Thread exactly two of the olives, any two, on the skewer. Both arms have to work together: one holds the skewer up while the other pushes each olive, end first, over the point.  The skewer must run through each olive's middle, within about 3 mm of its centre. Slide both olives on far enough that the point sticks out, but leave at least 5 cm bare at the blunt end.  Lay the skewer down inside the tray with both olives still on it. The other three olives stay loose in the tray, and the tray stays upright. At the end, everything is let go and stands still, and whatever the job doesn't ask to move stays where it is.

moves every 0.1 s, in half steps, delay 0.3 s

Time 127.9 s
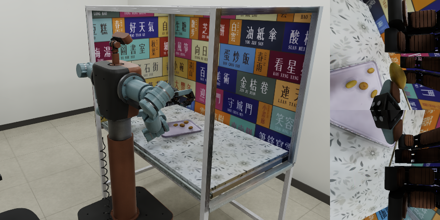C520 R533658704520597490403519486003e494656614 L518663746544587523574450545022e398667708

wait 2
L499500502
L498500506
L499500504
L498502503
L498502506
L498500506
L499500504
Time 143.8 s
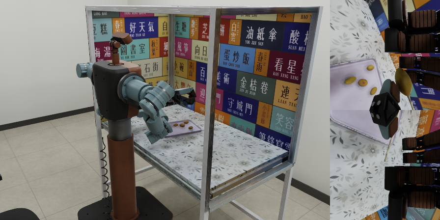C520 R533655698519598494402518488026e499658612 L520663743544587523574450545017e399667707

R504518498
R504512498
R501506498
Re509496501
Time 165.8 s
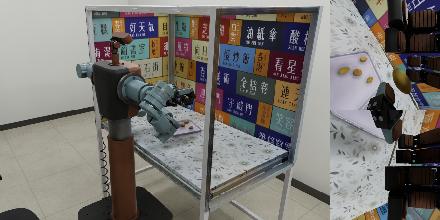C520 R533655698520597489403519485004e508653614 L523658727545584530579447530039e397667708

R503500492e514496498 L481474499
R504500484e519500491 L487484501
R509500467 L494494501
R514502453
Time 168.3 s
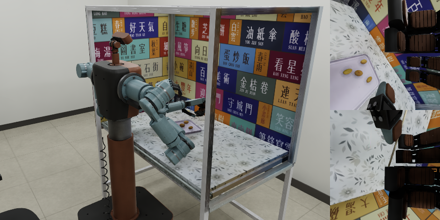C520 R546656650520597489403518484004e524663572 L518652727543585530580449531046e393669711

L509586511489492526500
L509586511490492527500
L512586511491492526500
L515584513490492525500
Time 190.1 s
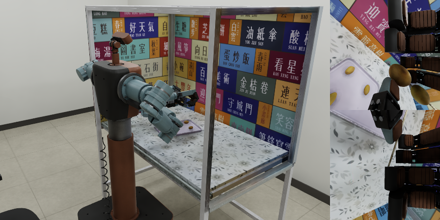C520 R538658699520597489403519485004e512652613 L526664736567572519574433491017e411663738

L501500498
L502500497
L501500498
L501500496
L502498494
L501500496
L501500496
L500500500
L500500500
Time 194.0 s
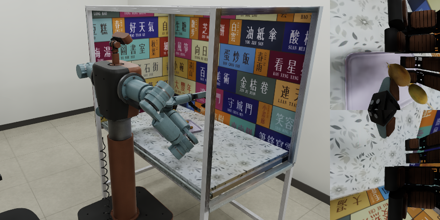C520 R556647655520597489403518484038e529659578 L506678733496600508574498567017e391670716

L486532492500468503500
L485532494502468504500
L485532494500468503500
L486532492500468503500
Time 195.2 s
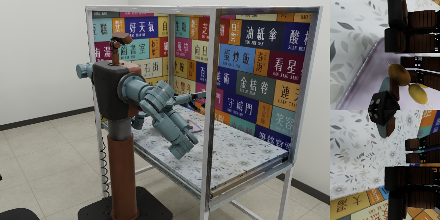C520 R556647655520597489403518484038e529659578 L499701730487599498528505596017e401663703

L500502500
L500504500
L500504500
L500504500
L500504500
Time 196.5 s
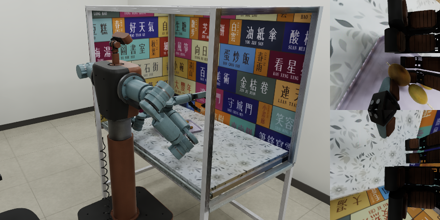C520 R556647655520597489403518484038e529659578 L499703730488599499528505596017e402663705

L500506500
L500504500
L499504502
L499504502
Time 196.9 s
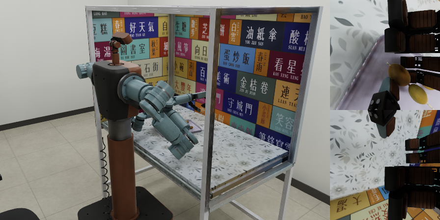C520 R556647655520597489403518484038e529659578 L499704730488599498528505596017e402663705

L500506500
L500506500
L500504500e502502514
L500504500e502502514
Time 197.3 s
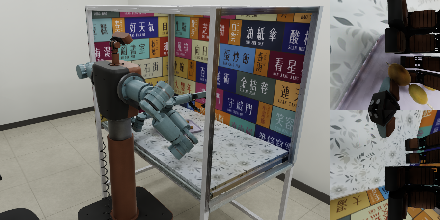C520 R556647655520597489403518484038e529659578 L499705730488599498528505596017e403663706

L502502501
L500504500
L500506500
L500506500
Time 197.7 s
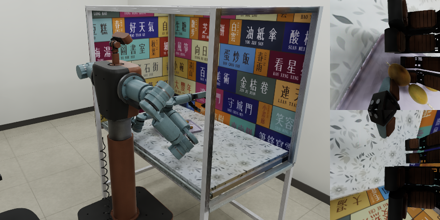C520 R556647655520597489403518484038e529659578 L499706730487599498528505596017e403663707

L500504500
L500504500
L500504500
L500504500
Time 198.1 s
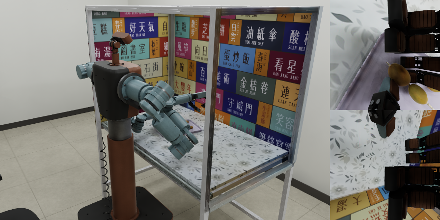C520 R556647655520597489403518484038e529659578 L499707730487599498528505596017e403663707

L500506500
L500506500
L500504500
L500504500
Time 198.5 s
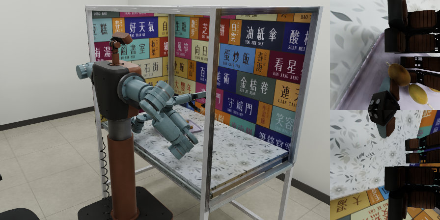C520 R556647655520597489403518484038e529659578 L499708730488599498528505596017e404663707

L500504500e501502513
L500504500e501502513
L500504500
L500506500
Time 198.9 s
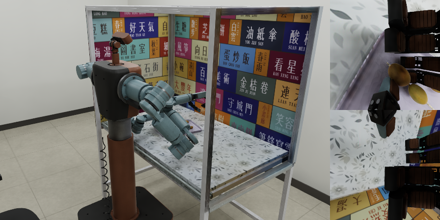C520 R556647655520597489403518484038e529659578 L499708730487599498528505596017e404663708

L500504500
L499504502
L500504500
L500500500
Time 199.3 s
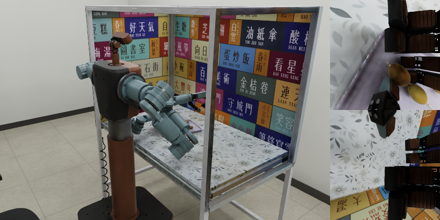C520 R556647655520597489403518484038e529659578 L499709730487599499528505596017e405663709

hold
hold
hold
L500500500500500500526
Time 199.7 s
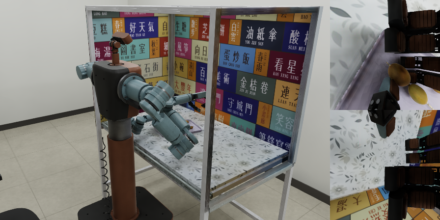C520 R556647655520597489403518484038e529659578 L499709730488599499528505596017e405663709

L500498500500500500526
L500496500500500500509
hold
L500496500
L500494500
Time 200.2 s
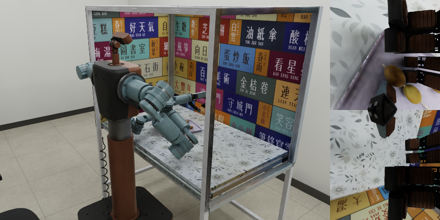C520 R556647655520597489403518484038e529659578 L499709730488599499528505596032e405663709

L500482500
L500470500
L500448500
L500430500
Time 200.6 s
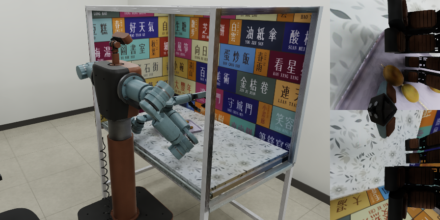C520 R556647655520597489403518484038e529659578 L499707731488599499528504596033e404663709

L501424498
L501424498
L501444498
L501464498e510498507
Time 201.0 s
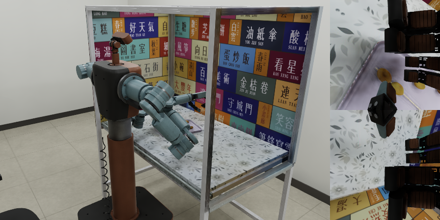C520 R556647655520597489403518484038e529659578 L499694731487599500528504596033e403663707

L501482498e509500511
L503494500
hold
hold
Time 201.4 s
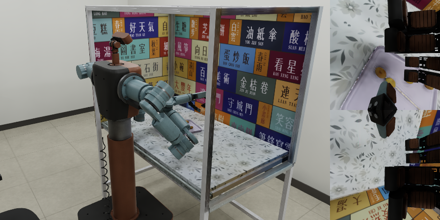C520 R556647655520597489403518484038e529659578 L499685730488599499528505596034e404663706

R490506503502498501500 L500496507
R480512508500494503500 L498494513
R477514508498492503500 L496494512
R479514509500494503500 L496494512
R483512507500494503500 L497494510
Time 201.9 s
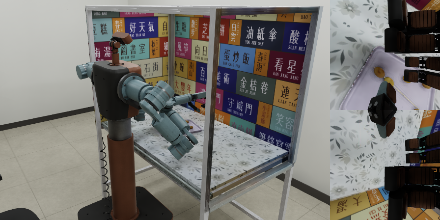C520 R554648656519598490403518483038e528659578 L499684731488599499528505596034e404663707

R481512506499494502500 L499494512
R479512509500494503500 L498494513e503504520
R479514509500492503500 L496494512e502504521
R479514509500492503500 L498492513
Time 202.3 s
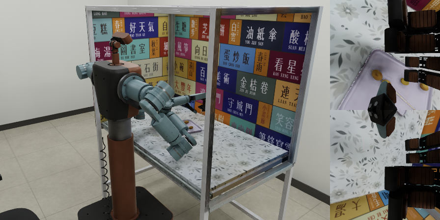C520 R550651657518598491404516478038e526660577 L499683734488599499528505596034e404664709

R480514508499494504500 L498494513
R478514506498494503500 L498494513
R477514508499492502500 L498494513
R480512508500494503500 L498494513
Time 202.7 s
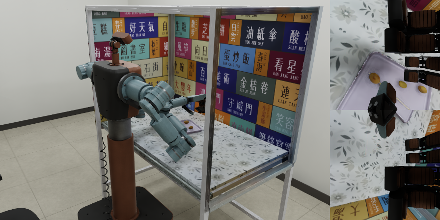C520 R545654659516598492405513473038e525662576 L498682737488599499528505596034e404664711

R481514509500494503500e483510493 L498494513
R479514509500492503500e484510491 L496494512
R478514506499494504500 L495494514
R479514509500494503500 L498494513
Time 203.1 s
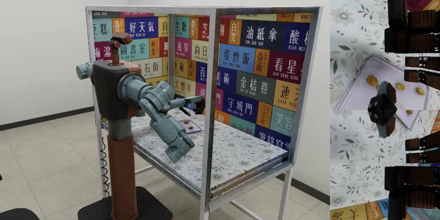C520 R540657661515599492406511467038e523663575 L497681739488599499528505596034e403665713

R479514509500492503500 L498494513
R480514508499492502500 L498492513e503502517
R480514508499494502500 L498494513e502502518
R480514508500494503500 L498492513
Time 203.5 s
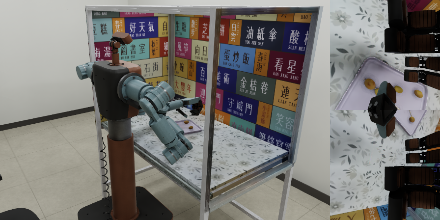C520 R536659663513599494408509463038e521664573 L497679742488599499528505596034e403665714

R480514508500494503500 L496494512
R480514508498494503500 L496494512
R479514509499492504500 L498494513
R479512509500492503500 L498494513
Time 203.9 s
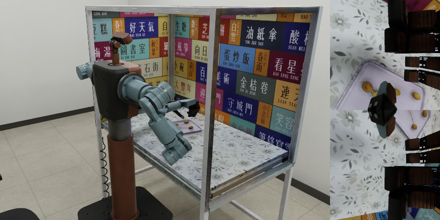C520 R531662665511599494410507458038e520664572 L496678745488599499528505596034e403666717

R480514508499494502500 L498492513
R480514508500494503500 L498494513
R477514508500492503500 L498494513
R480514508499494502500 L496494512
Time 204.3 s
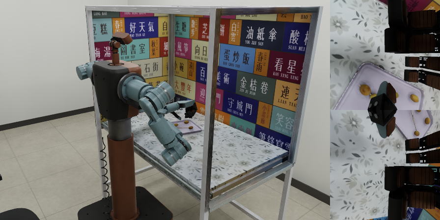C520 R526665667509599494412505453038e519665572 L495677748488599499528505596034e403666718

R483512507499494502500e488506496 L496494512
R480512508500492503500 L498494513
R477514508499494504500 L498494513
R479516509498494503500 L496494512
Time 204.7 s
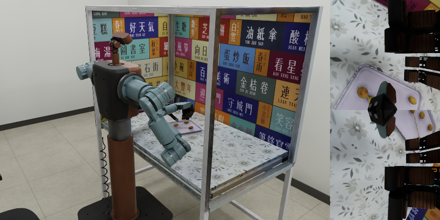C520 R521668669507600494415503448038e518665571 L495675750488599499528505596034e402667719

R479514509500492503500 L496492512
R480514508500492503500 L498492513
R480514508500494503500 L498494513
R481512506499494502500 L498496513
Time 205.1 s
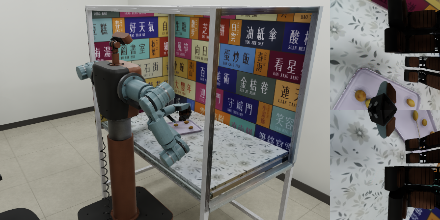C520 R517671671505600495418501443038e517666570 L494674753488599499528505596034e402667721

R480512508499494502500 L498494513
R480514510500494503500 L496494512
R479514509500492503500 L496494512
R480514508500492503500 L498494513
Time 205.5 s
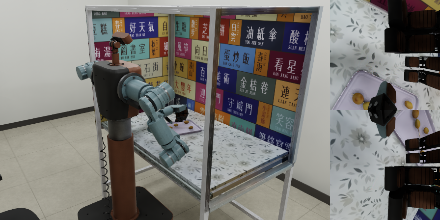C520 R512674673503600495420500440038e517666570 L494673756488599499528505596034e402667722

R480514508499494502500 L498492513
R480514508499494502500 L498492513
R480514508499494504500 L498494513
R480514508500494503500 L496494512
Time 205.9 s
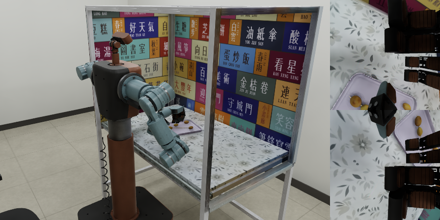C520 R508677674501600495424498435038e516666569 L493672759488599499528505596034e402667724

R481514509499494502500 L496494512
R483518507499494502500 L498494513
R481518509500494503500 L498494513
R484518508499494502500 L498492513
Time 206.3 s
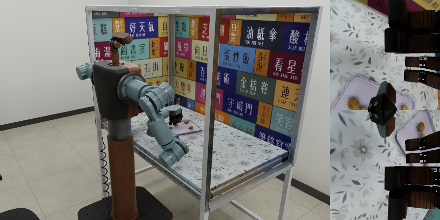C520 R503680676499600495427496432038e516666570 L492670761488599499528505596034e402667725

R483518507500494503500 L498492513
R483518507500494503500 L498494513
R483518507499494502500 L495494514
R484514508 L496494512
